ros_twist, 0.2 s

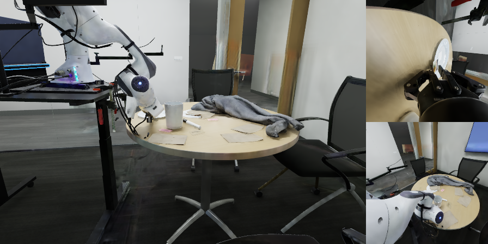R 403 -81 26, -4 79 -61, -4 60 80, 24. Camera 618 -1175 332, -4 95 -29, 100 4 0

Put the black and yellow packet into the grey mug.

twist: {linear: {x: 0.001, y: 0.001, z: -0.002}, angular: {x: -0.01, y: 0.02, z: -0.02}}
gripper: {position: 0.000}
